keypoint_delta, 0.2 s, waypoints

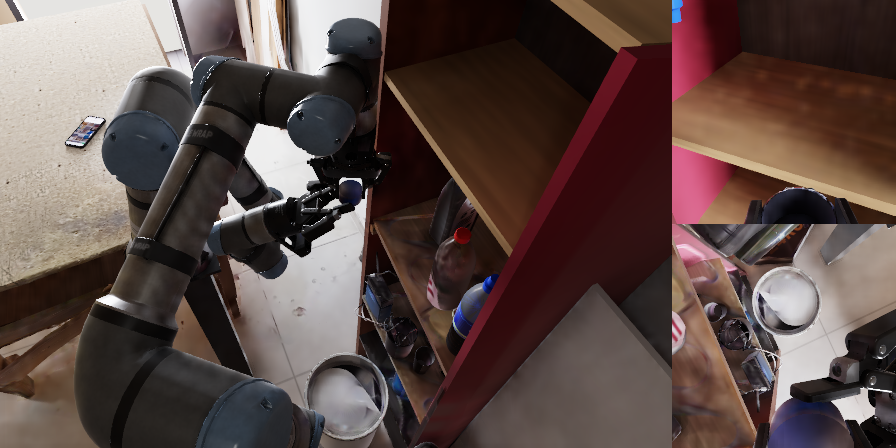R 24 656 572, 0 100 0, -100 0 3, 45. L 21 674 571, 88 -47 -3, 4 0 100, 44. Camera 1194, 0 80 60, 100 0 0

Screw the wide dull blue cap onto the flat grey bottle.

R500501499459500502539499499 L500500500499499459502499540
